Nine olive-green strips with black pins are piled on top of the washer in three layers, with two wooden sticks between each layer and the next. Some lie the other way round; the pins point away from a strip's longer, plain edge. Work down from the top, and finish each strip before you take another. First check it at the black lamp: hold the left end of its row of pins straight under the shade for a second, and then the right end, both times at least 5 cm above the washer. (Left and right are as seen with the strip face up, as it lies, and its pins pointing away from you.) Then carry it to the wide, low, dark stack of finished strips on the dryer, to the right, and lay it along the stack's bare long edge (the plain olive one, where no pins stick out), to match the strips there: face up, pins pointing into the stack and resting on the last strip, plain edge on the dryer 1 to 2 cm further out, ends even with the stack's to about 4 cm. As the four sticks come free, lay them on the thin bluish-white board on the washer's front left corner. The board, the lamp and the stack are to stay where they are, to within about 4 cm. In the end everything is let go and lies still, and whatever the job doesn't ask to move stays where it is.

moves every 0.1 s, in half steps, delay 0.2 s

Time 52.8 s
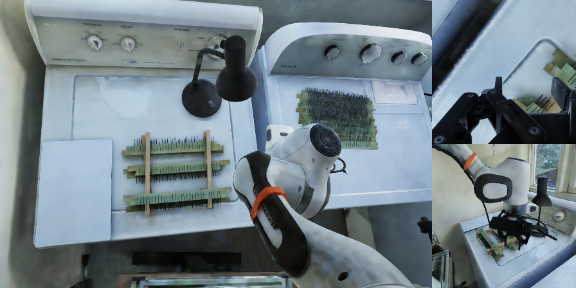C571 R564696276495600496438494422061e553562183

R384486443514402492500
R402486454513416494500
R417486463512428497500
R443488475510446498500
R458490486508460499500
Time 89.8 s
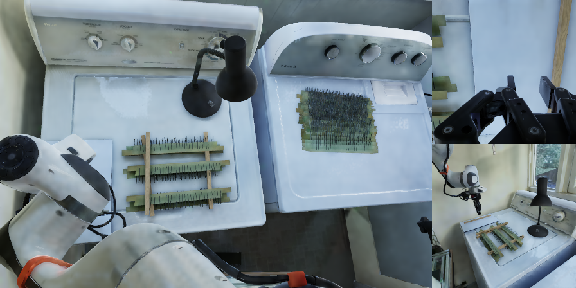C571 R457696269500600499400500494035e533569204

R670484493508502503500
R641486495508500503500
R597486496508500503500
R564488500508498503500
R531490501505498502500
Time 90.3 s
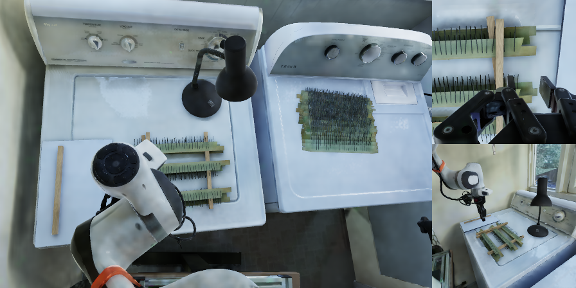C571 R490695268501600500400501496035e544562188

R511492506
R500492509
R494494511
R494494511
R492494512
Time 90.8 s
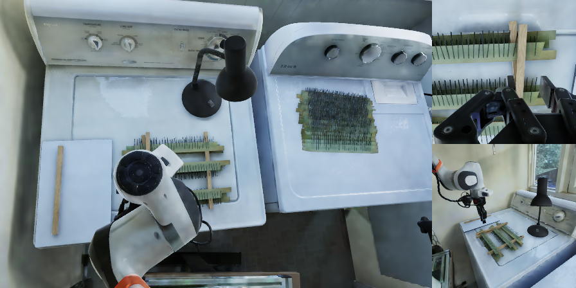C571 R495694266501600501400501495035e546562183

R494494511
R495496509
R494496505
R495498502
R494498501
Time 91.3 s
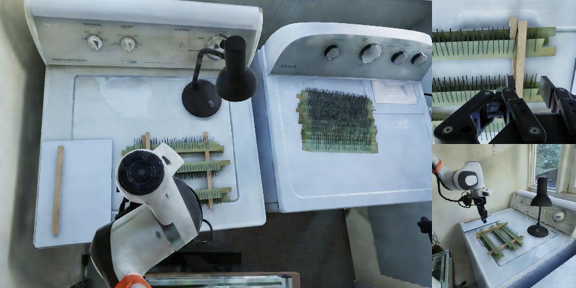C571 R495694268500600503400501495035e547562183

R494498501
R496500500
hold
hold
hold
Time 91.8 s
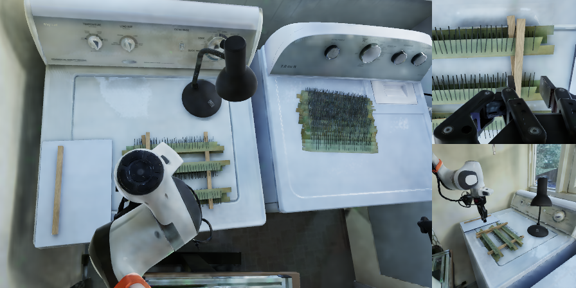C571 R494693268500600503400500495035e546562184

hold
R499512518
R499522536
R499544560
R499564580
R502582576
R502592567
R502586548
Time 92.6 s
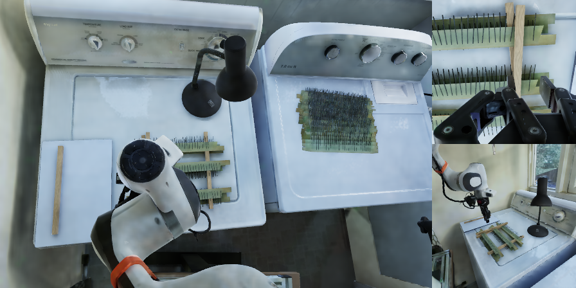C571 R493698275499600503400499496035e544563191

R499576531
R498554521
R500538515
R501522513
R501512513
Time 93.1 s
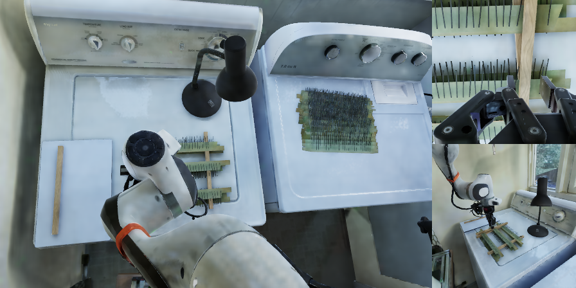C571 R493711279499600501400499494035e541567204

R503506512
R502504510
R502506510
R504506509
R503506507504502498464
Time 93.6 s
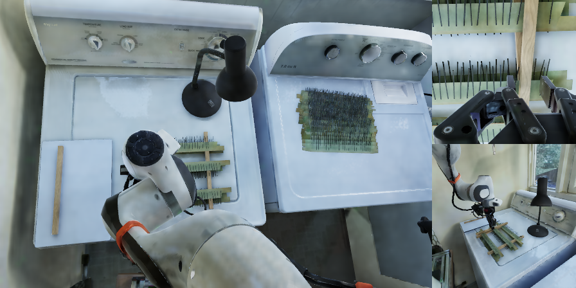C571 R493711280499600501400499494035e540567206

R501506506502502499464
R499504503500502500468
R497502499500500500478
R497500499500500500487
R497498499500500500488
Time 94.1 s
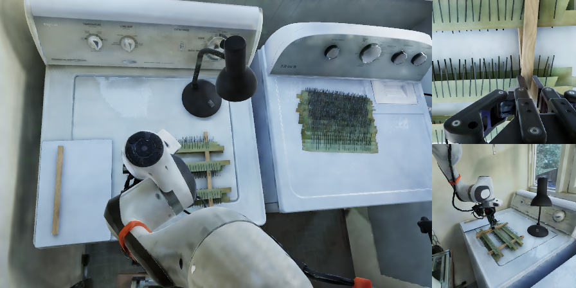C571 R494712281500600503400500495012e540568207

R497498499500500500488
hold
hold
hold
hold
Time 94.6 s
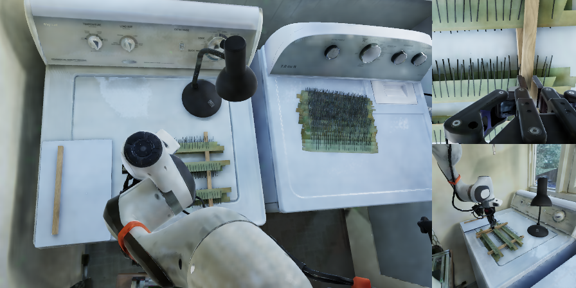C571 R493712281500600503400500495012e540567206

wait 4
R502480499
R502460499
R466430489
R432402476
R381412460496500500490
R345432445
R332466440492500501490
R334494444492498501490
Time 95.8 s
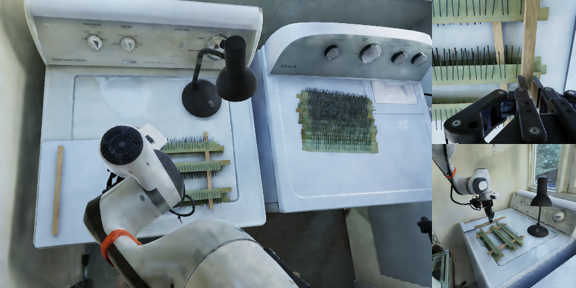C571 R480700280501600504400501494012e539567203

R350518456491500500490
R363534465490500498490
R384548476492500497490
R397558481494500496490
R426568487494500496490
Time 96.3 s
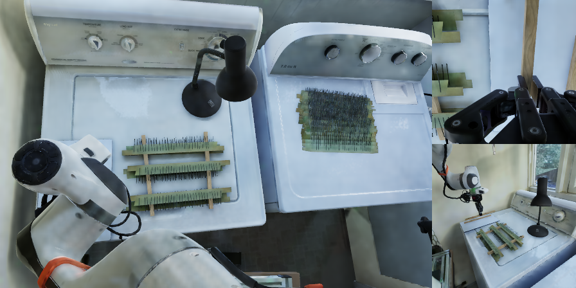C571 R451700270499600502400499494012e531570207

R448574491
R471568498
R484562503
R488546503
R490534502
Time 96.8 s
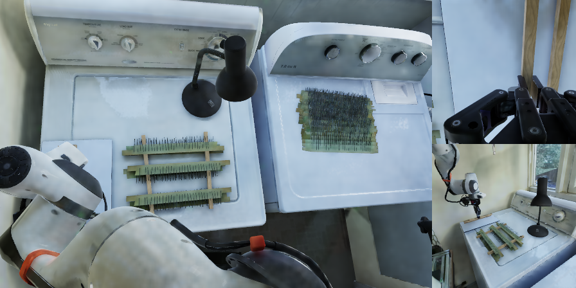C571 R443711268500600499400500494012e524577215

R491520500
R491510500
R493506499
R493504499
R494504501
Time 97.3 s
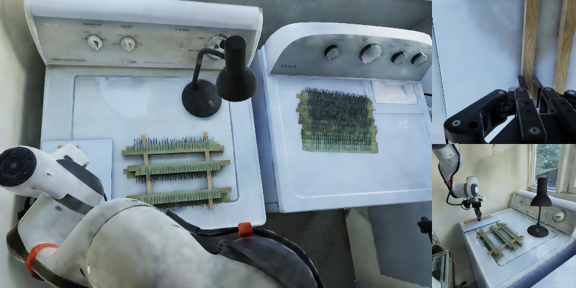C571 R442715268500600499400500494012e522579218

R496504500
R495504498
R497504497
R497502499
hold
hold
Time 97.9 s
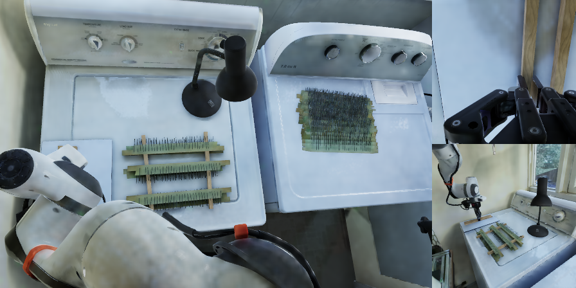C571 R441716268500600500400500493012e521579217

hold
hold
hold
hold
R500500500500498500514
R500500500500498500513
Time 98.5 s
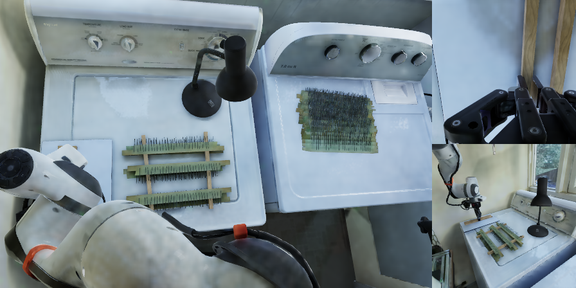C571 R441716268500600500400500494012e521579218

R500500500500498500513
hold
hold
hold
hold
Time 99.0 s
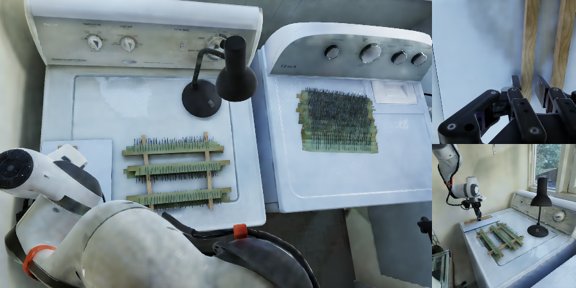C571 R441716269500600500400500493025e522579217

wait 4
R502480499
R502458499
R520416511500516500500
R544376520498530501500
R590376538498564501536
R624394551498590501536
R652434559497610499533
R664466557496618500524
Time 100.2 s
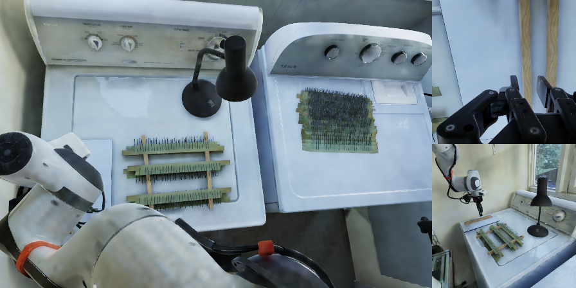C571 R447700277498600502401498515038e527574213

R663486555496622502515
R658492553497622503506
R647492552497620503500
R635492551500616504500
R614490543501602506500
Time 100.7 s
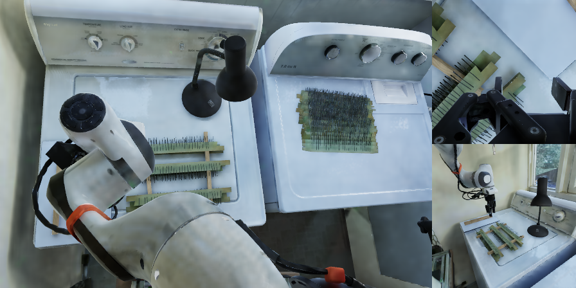C571 R477697294501600502437499577062e535570210

R596492533502590505500
R567490516501568506500
R546490505500552504500
R524490494500534504500
R509490487500522504500
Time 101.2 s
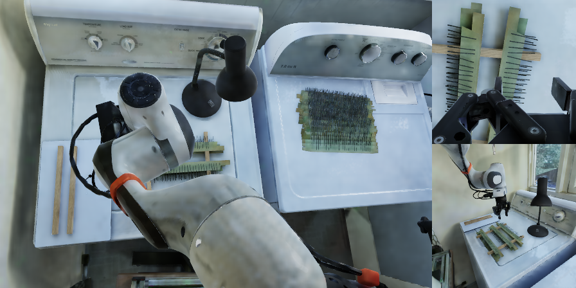C571 R495697304502600503481497598062e539570211

R503490483500514504500
R501490484500510504500
R501490484500510504500
R501490484500510504500
R501492484500508504500
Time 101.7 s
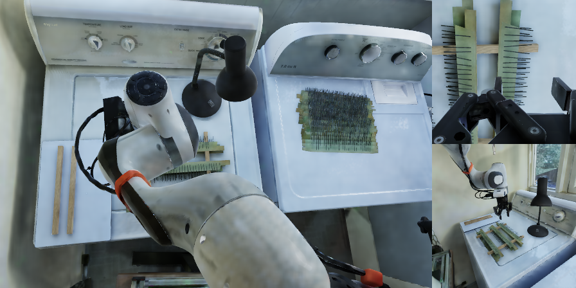C571 R496697304502600503488497599062e539569211

R502494486
R502496490
R502498495
hold
hold
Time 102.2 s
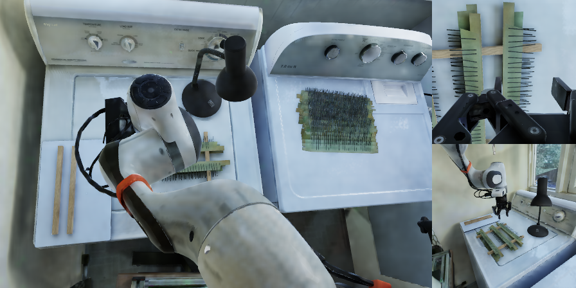C571 R497696302500600503491497600062e540568209

R497502503
R497502503
R497502503
R497502503
R497502503
R497502503
R497502503
R513508505
R528516505
R558530507
R579544506
R585556503
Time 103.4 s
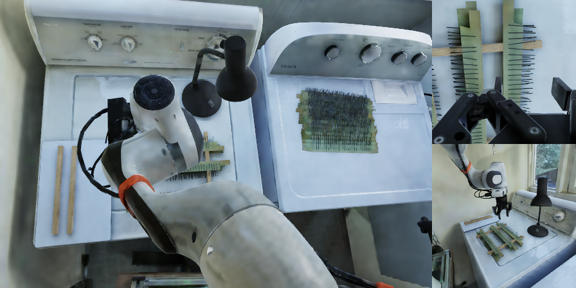C571 R499697302500600503493497600062e541568209

R580564503
R557566500498494501500
R537568499498494501500
R517560499498494501500
R508554499499494503500
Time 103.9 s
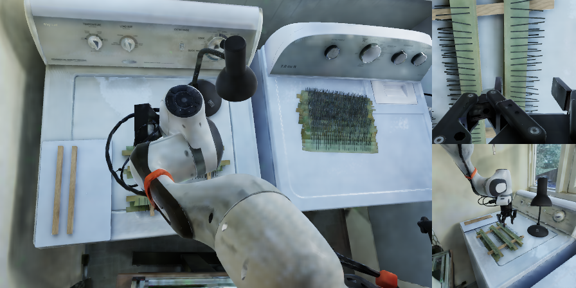C571 R513707303501600503493497600062e542570213

R504540500499494503500
R504530500
R504518500
R504510500
R505506502
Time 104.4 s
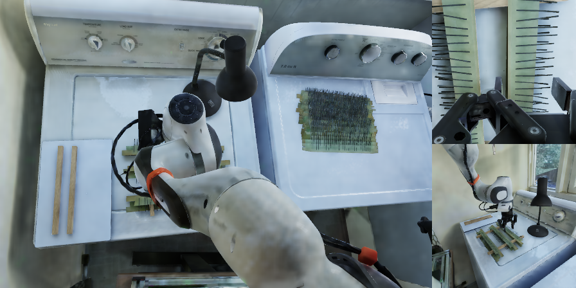C571 R513714303500600503493497600062e541572217

R505504502
R504504500
hold
R497502499500498500460
R497500497500500500460
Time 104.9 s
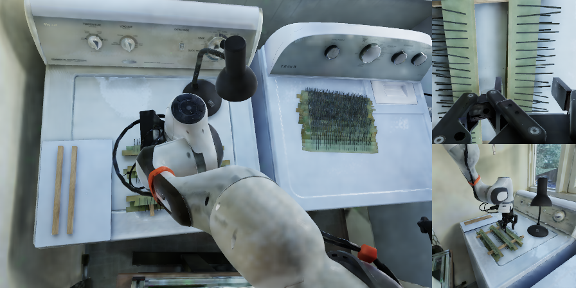C571 R514715303500600503491497600062e541572217

R497500499500500500460
R500500500500500500460
R500500500500500500460
R500500500500500500460
R500500500500500500460
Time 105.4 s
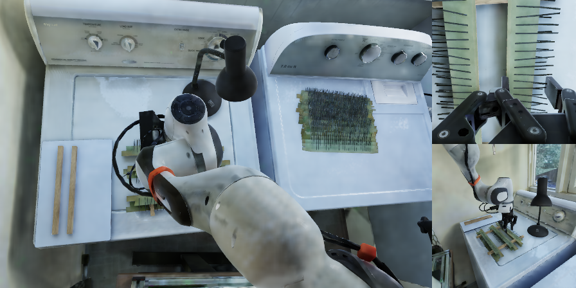C571 R514715303500600503491497600047e541572217

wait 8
R500480500
R500462500
R519418494499506503490
R539376484499512507490
R589368464497528517490
R632376442497542528490
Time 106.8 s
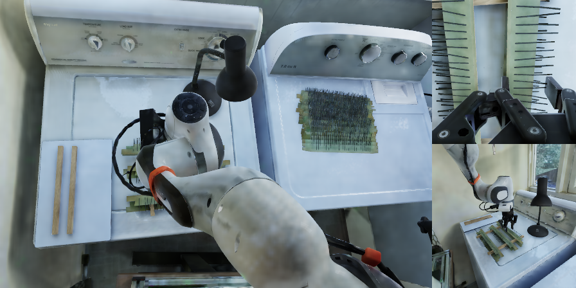C571 R515709304498600503493497600047e544570213

R670408425498550534490
R687436418499554538490
R684454445501558532490
R673464479502558528490
R641472535501552517490
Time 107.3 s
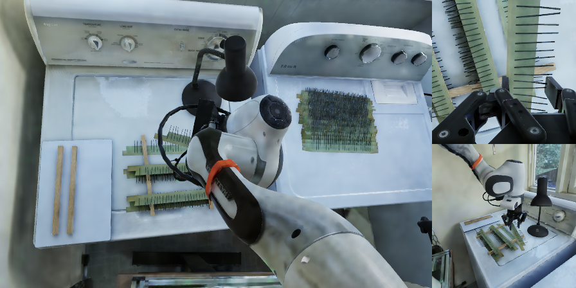C571 R542694299482598507522497597047e553564199

R615478580497546508490
R579486602494534501490
R558496614490528498490
R537504595488522497490
R529508575488516497490
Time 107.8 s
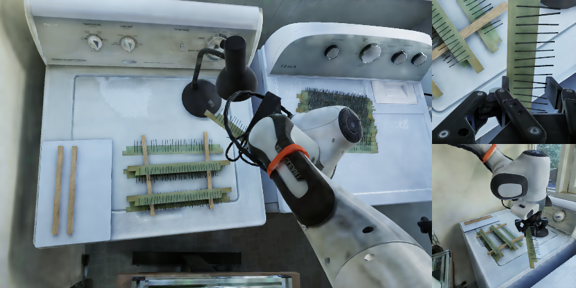C571 R569689308479596517552496586047e557564199

R521506546488512499490
R515502524490508498490
R509496511491506500490
R506494504493504499490
R506492499493504499490
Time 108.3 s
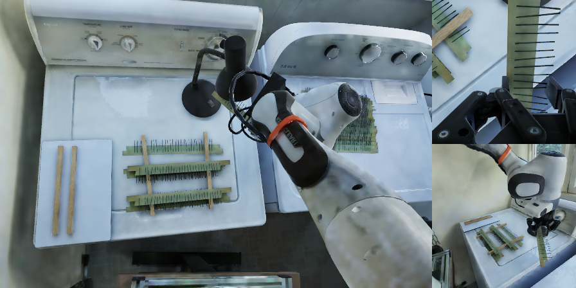C571 R572691317481597516556497583047e557567209

R506492499493504499490
R506494499493502499490
R503496501
hold
hold
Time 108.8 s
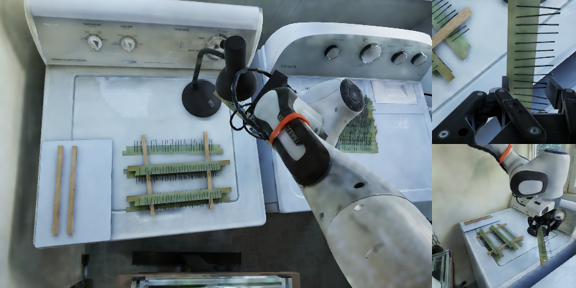C571 R573690317481597514558500582047e557567209

R497504499
R497502499
hold
hold
hold
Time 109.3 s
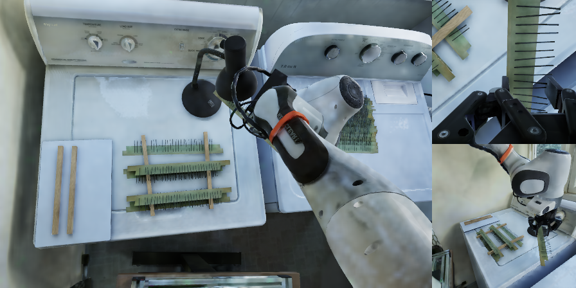C571 R573690318481597513558501582047e557568210

hold
R501494487503488501490
R498492472503476501490
R496486438501446502490
R493478407500420500490
R479486386500396496490
R467494379502382490490
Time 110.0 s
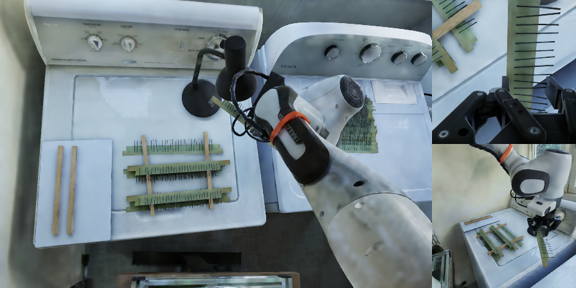C571 R573690313480598507540501592047e557567208

R445514398503376483490
R426530419507372477490
R407538459514372472490
R397540492520372471490
R395526521525376473490
